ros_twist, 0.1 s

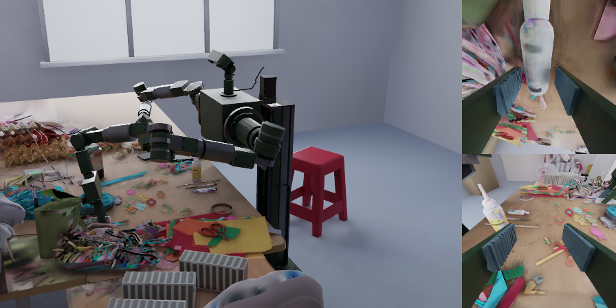R 326 -118 96, -7 93 -36, 100 8 0, 62. L 648 223 30, -18 17 -97, -16 -98 -14, 43. Base. Head 0 49. Camera 802 1838 835, -35 -87 -34, -93 37 0

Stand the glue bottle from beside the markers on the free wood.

right_twist: {linear: {x: 0.000, y: 0.000, z: 0.000}, angular: {x: 0.00, y: 0.00, z: 0.00}}
right_gripper: {position: 0.062}
left_twist: {linear: {x: -0.009, y: 0.002, z: -0.041}, angular: {x: 0.00, y: 0.03, z: -0.01}}
left_gripper: {position: 0.017}
cmd_vel: {linear: {x: 0.000, y: 0.000}, angular: {z: 0.00}}
head: {pan: 0.00, tilt: 0.00}
